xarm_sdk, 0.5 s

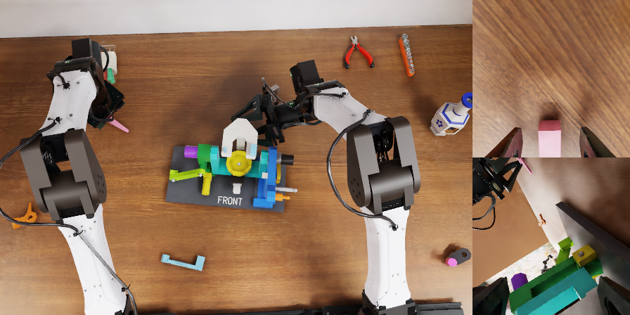R 426 1 79, -13 95 -30, -39 -32 -86, 63. L 505 335 18, 14 11 -98, 76 -64 4, 41. Camera 33 35 906, 36 -2 -93, -4 -100 1
right.set_servo_cartesian([426.0, 0.9, 78.7, -109.0, 24.1, -0.3])
right.set_gripper_position(572)
left.set_servo_cartesian([505.0, 334.8, 17.5, 177.8, -9.8, 50.2])
left.set_gripper_position(366)

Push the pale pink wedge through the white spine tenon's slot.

right.set_servo_cartesian([426.2, 0.9, 78.9, -109.0, 24.0, -0.3])
right.set_gripper_position(576)
left.set_servo_cartesian([504.9, 335.1, 17.5, 177.8, -9.8, 50.2])
left.set_gripper_position(0)
